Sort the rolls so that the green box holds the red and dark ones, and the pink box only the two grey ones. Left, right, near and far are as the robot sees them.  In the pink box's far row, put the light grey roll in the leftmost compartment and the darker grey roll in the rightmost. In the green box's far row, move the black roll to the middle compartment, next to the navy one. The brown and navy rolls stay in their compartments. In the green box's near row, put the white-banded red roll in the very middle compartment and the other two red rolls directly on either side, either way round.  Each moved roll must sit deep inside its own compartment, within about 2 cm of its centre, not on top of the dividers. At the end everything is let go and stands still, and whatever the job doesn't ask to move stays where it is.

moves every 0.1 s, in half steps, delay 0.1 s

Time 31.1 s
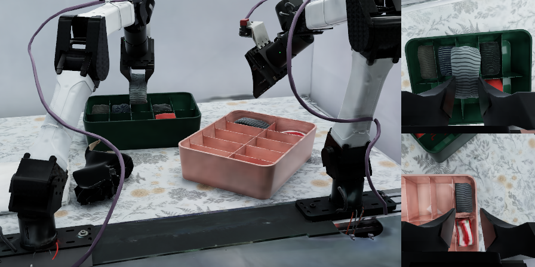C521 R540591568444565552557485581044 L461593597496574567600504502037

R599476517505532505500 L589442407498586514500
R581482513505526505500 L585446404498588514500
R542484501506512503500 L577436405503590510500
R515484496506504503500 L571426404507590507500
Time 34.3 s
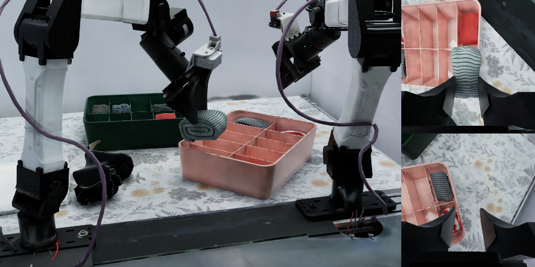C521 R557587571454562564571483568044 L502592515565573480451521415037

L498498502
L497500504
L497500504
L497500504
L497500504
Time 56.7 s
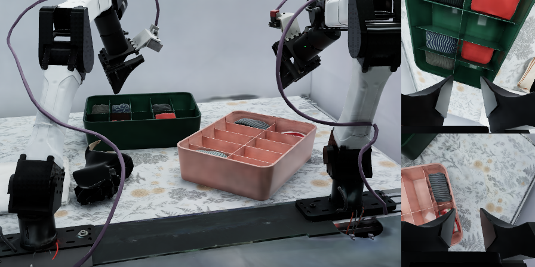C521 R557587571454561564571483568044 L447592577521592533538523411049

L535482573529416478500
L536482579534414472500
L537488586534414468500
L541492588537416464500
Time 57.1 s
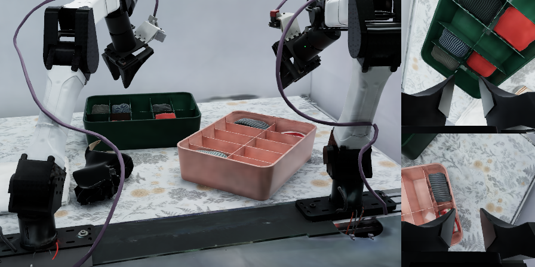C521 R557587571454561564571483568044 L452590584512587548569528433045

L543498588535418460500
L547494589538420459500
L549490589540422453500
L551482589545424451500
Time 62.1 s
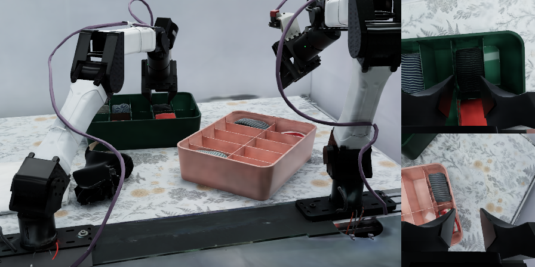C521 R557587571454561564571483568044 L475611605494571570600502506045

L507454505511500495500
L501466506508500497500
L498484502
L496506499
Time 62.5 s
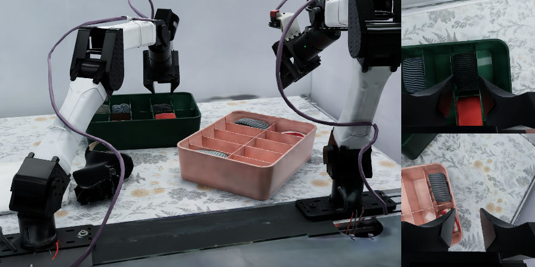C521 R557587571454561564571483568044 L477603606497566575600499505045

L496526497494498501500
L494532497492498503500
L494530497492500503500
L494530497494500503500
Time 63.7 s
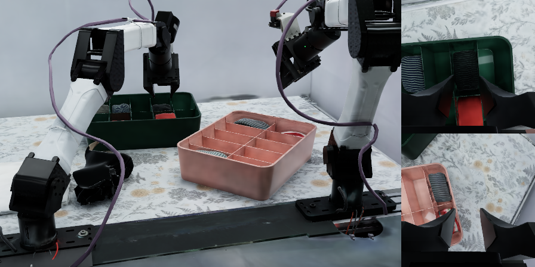C521 R557587571454561564571483568044 L476606605496568573600500506045

L502486502
L502488502
L502490502
L500490502
L494496503
L487502504500498500500
L489516505
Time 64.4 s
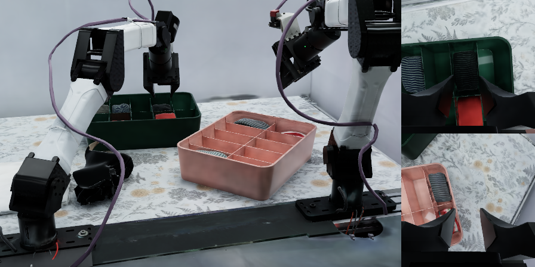C521 R557587571454561564571483568044 L476606605496568573600500506045

L490530503496498501500
L490540501494498503500
L488550496490498503500
L492554501490498503500
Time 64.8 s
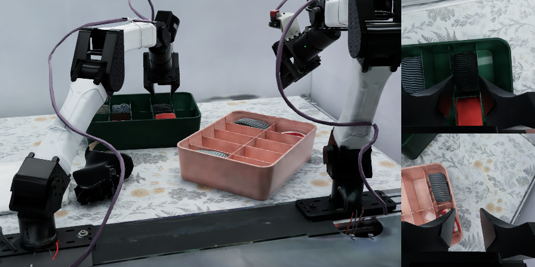C521 R557587571454561564571483568044 L476605606496568574600499506045

L493560505490498503500
L493566507489498505500
L490564503489498505500
L488550498490498503500
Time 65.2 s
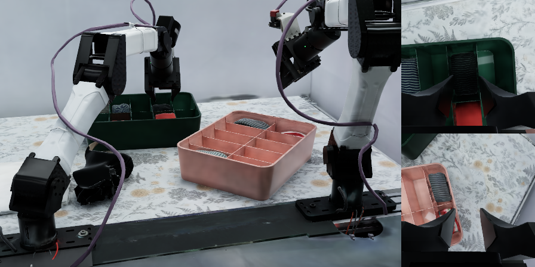C521 R557587571454561564571483568044 L477610607496569573600500506045

L488536496492498503500
L486552486485500504500
L484568480481500506500
L483580474477500507500
L484588470473500509500
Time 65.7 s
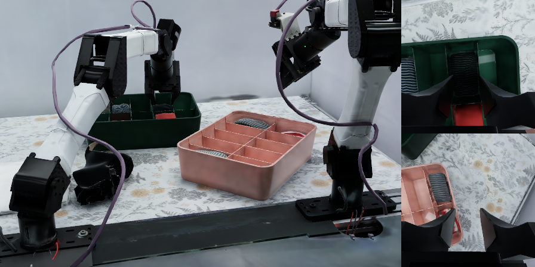C521 R557587571454561564571483568044 L477612607495570572600501506045

L484588470473500509500
L484594468473500509500
L482600467471500508500
L482606465471500508500
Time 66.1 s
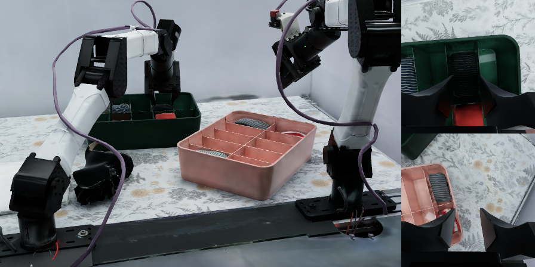C521 R557587571454561564571483568044 L477612607495570571600501506045

L483612463468500510500
L481616461466500510500
L481622461466500510500
L481624459464500509500
L481624459464500511500
L481624459464500509500
L479624459464500511500
L480624455464500511500
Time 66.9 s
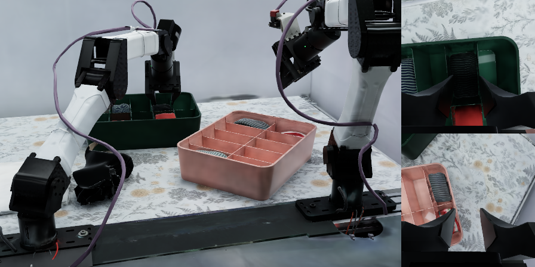C521 R557587571454561564571483568044 L477612607495570572600501506045

L480624455464500511495
L480624455464500511495
L480624455464500511495
L478624455464500511500
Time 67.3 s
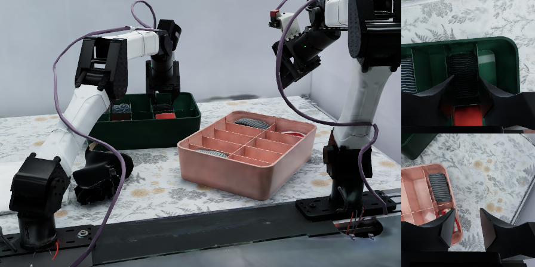C521 R557587571454561564571483568044 L477612607496569572600500506041

L478624455464500511500
L478624455464500511500
L478622455464500511500
L478622453464500511500
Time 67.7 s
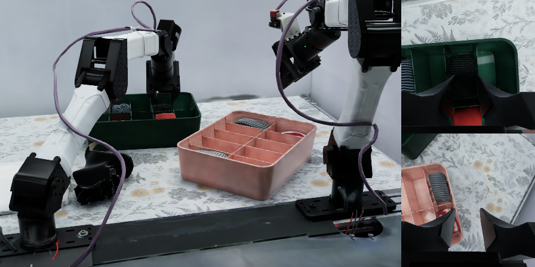C521 R557587571454561564571483568044 L477612608496569572600500506039

L478622453462500511500
L478622451462500513500
L476622451462500513500
L476622451462500513500
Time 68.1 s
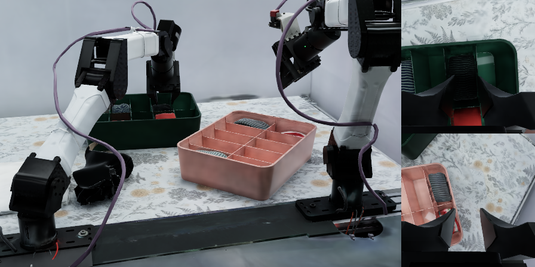C521 R557587571454561564571483568044 L477612608496568573600500506039

L476622451462500513500
L476622451462500513500
L481594461470500510500
L483566474479500507500
L484540480485500504500
L486514484492500503500
L486496486494500503500
L486480486498500502500
L486464484500500500495
L486450484502500500495
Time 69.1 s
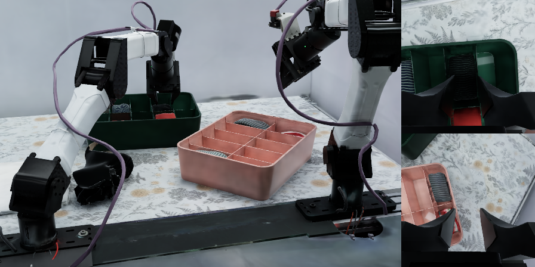C521 R557587571454561564571483568044 L477612608496568573600499506039

L486450486502500500506
L489448492504500499509
L490444497506500497507
L492442499508500497500
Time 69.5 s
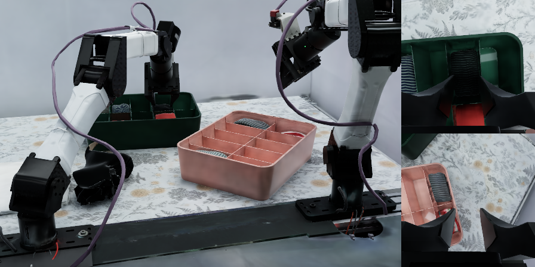C521 R557587571454561564571483568044 L476613606495571571600501506043

L494440501510500497500
L496440501510500497500
L497448504510500497500
L499464506508500497500
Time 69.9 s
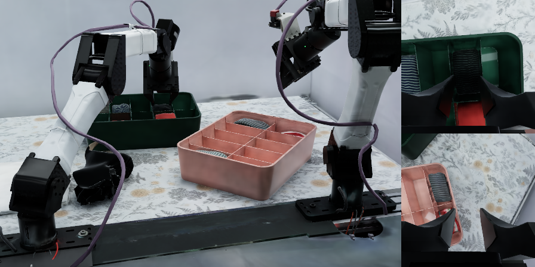C521 R557587571454561564571483568044 L476610606495570571600501506043

L497492504
L498518500498500500500
L498528500
L501516504
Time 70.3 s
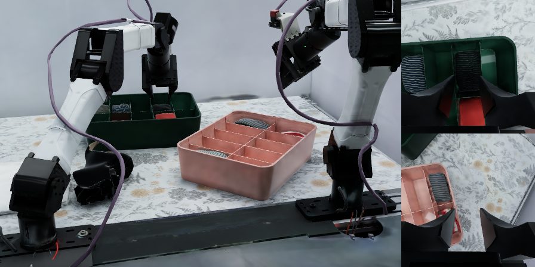C521 R557587571454561564571483568044 L475607605495569572600500507043

L503512504
L503508506
L505506507
L505504507
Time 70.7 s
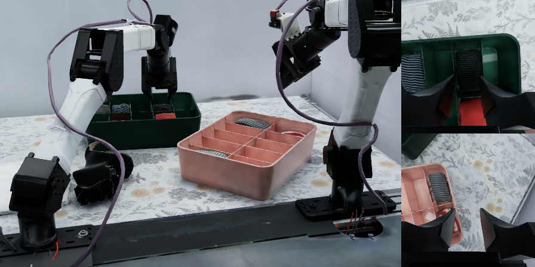C521 R557587571454561564571483568044 L475609605495570571600501507043

L505502507
L505502507
L503502504
L504502503
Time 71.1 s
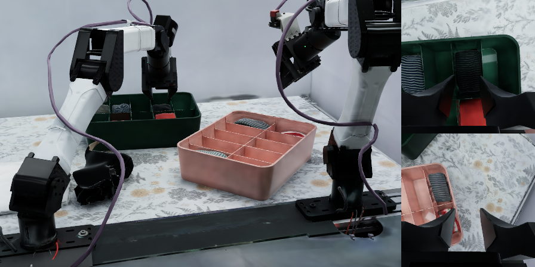C521 R557587571454561564571483568044 L475609605495569572600500507043

L502504502
L502504500
L502504498
L500506498
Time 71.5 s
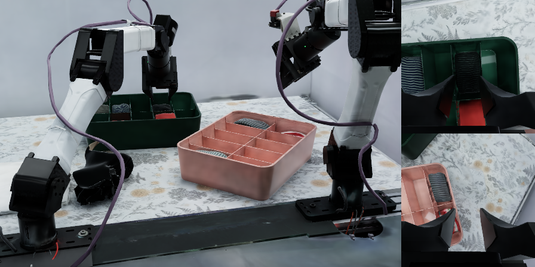C521 R557587571454561564571483568044 L475608606495568573600500507043

L500506498
L500506498
L500504498
hold
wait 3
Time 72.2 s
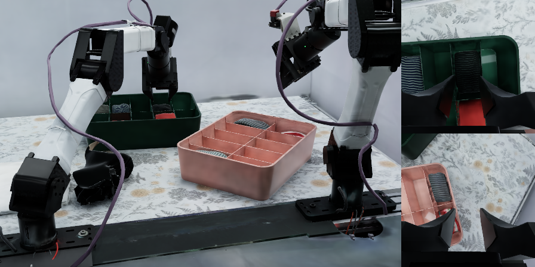C521 R557587571454561564571483568044 L475609606496569572600500506043

hold
L504502499
L510502497500502502500
L510502497
L508502497
L506508499
L506512499498502502500
L504518497496502503500
L504522497494502503500
L508524501494502503500
L511528506
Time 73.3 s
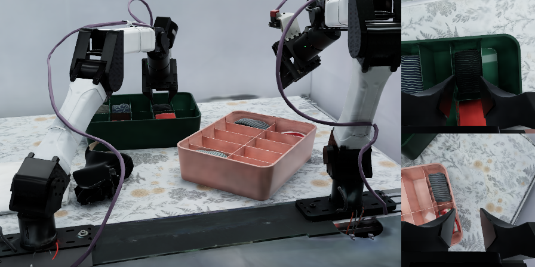C521 R557587571454561564571483568044 L475610605495569572600500506043

L511538506494502503500
L508556499491502505500
L505558493489502505500
L505552493489502505500
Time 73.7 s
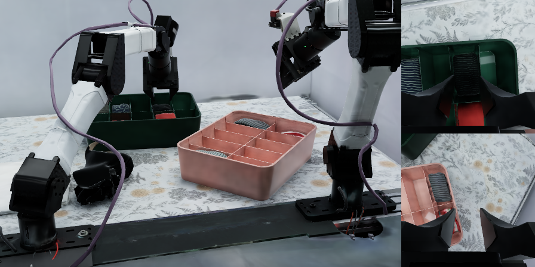C521 R557587571454561564571483568044 L476609607496569573600499506043

L504564486485502506500
L505576480481502508500
L501586474477502509500
L500590472475502509500
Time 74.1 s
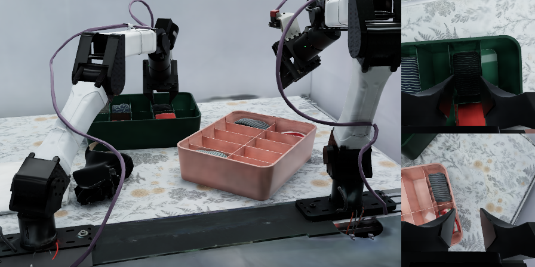C521 R557587571454561564571483568044 L475612606495570571600500506043

L499578474477502507500
L497574473479502509500
L497578473477502509500
L496582471476502511500
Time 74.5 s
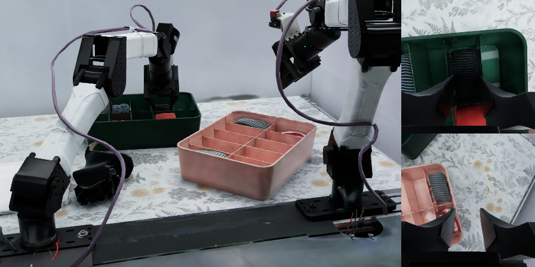C521 R557587571454561564571483568044 L476615606496572569600500505043

L494588471474500511500
L496594469474500511500
L494598467474500511500
L494600467474500511500
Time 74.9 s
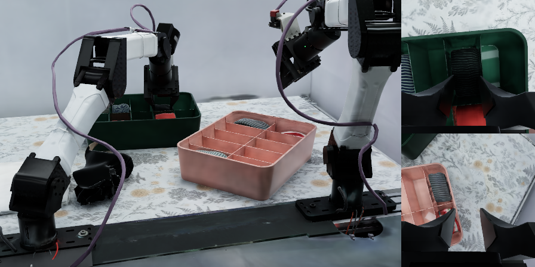C521 R557587571454561564571483568044 L476615606496572569600501505043

L492600467474500511500
L492600467472500511500
L492600467472500511500
L494598465474502511500
L494598465474502511496
L494598465474502511500
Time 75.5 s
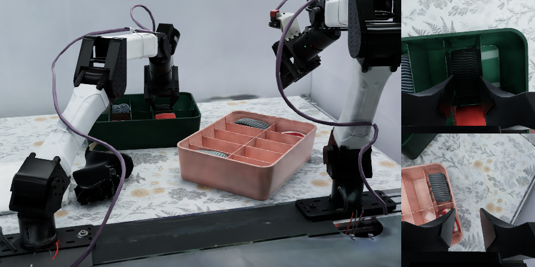C521 R557587571454561564571483568044 L476615606496572569600501505042

L493594465472500511500
L490590466474500511500
L491588464474500511500
L490588466474500511500
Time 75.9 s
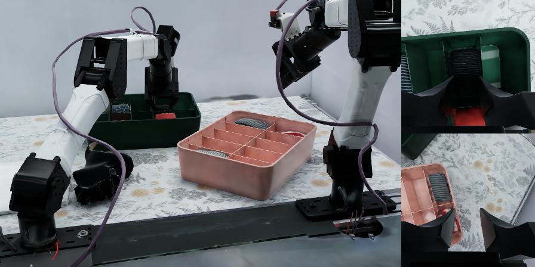C521 R557587571454561564571483568044 L476616606496572569600501505040

L491588464474500511500
L491588464474500511500
L490588466474500511500
L488588466474500511500
L488588466474500511500
L490588466474500511500
L491588464474500511500
L491588464474500511500
L489594462472500511500
L487598460470500512500
L485604458468500512500
L484608456468500512500
L486608456468500512500
L488608454468500512500
L488608454468502512500
L488608454468500512500
L486608454468500512500
L488606454466500512500
L486606454466500512500
L488606454466500512500
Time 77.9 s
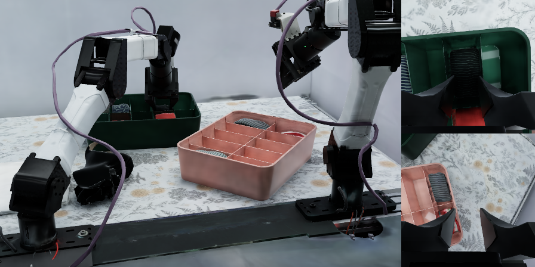C521 R557587571454561564571483568044 L476617606496572569600501505039

L490604454468502512500
L490606454468502512500
L488606454468500512495
L488606454468500512495
L486606454468500512495
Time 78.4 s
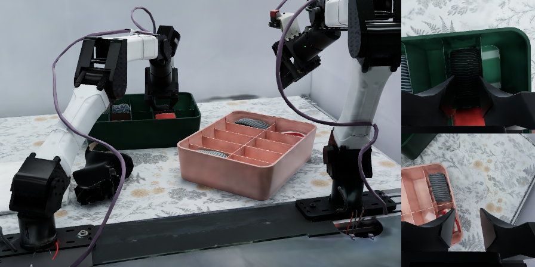C521 R557587571454561564571483568044 L476617606496572569600501505039

L486606454468500512508
L486606454468500512500
L500500500500500500500
hold
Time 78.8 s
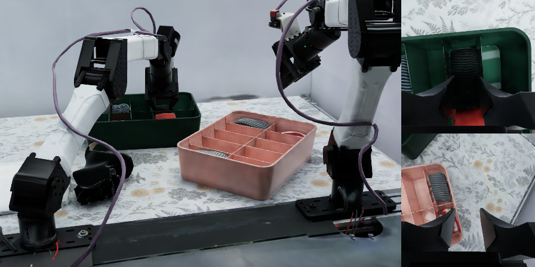C521 R557587571454561564571483568044 L476617606496572569600501505039

L500504498
L503506496
L503506496
L498528486490500503514
L497546475483500506500
L495550473483500506496
L494564467479500507500
